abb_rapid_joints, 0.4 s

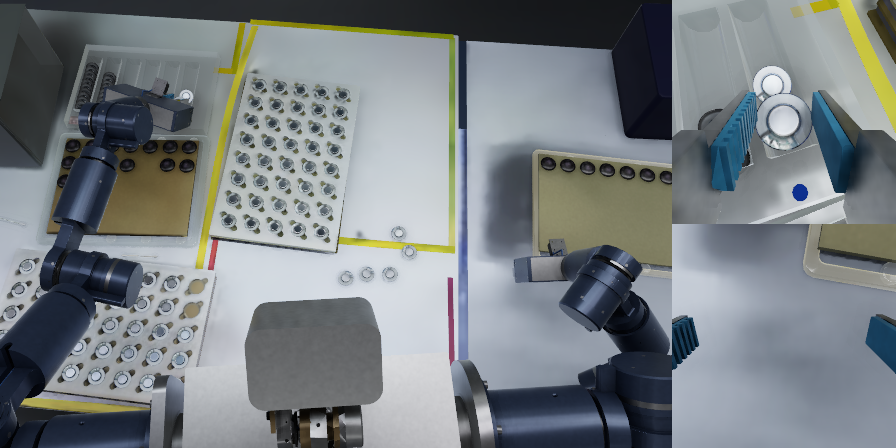R joints 120 -68 61 133 33 -129 -130, 308 -429 56, 29 0 -96, -2 -100 0, 91. L joints -142 -99 102 -41 -13 50 13, 757 292 33, 63 -28 -72, -41 -91 -1, 30. Camera -47 -12 1155, 40 -2 -92, -6 -100 0
T_ROB_R: MoveAbsJ [119.9,-68.1,60.9,132.5,33.2,-128.7,-130.5], vmax, fine, tool0;
T_ROB_R: g_MoveTo 91.5;
T_ROB_L: MoveAbsJ [-141.7,-98.8,102.5,-40.7,-12.7,49.6,12.8], vmax, fine, tool0;
T_ROB_L: g_MoveTo 30.1;

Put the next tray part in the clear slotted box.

T_ROB_R: MoveAbsJ [119.4,-67.8,61.0,132.5,32.9,-128.3,-130.7], vmax, fine, tool0;
T_ROB_L: MoveAbsJ [-142.3,-100.0,100.9,-38.1,-9.8,46.5,10.2], vmax, fine, tool0;
T_ROB_L: g_MoveTo 12.2;
